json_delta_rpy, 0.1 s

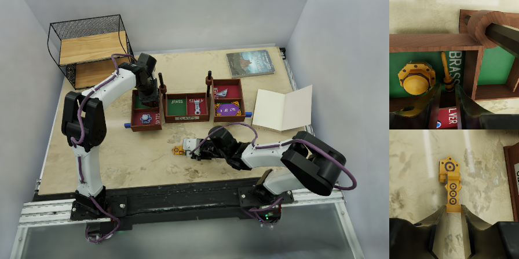R 194 -51 47, 32 78 -54, 92 -14 36, 22. L 409 101 74, 31 -11 -95, 3 -99 13, 21. Camera -166 -35 902, 47 -3 -88, -8 -100 -1

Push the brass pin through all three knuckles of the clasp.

{"right": {"position": {"x": 1.4, "y": 0.4, "z": -2.2}, "grip": 0.00}, "left": {"grip": 0.00}}
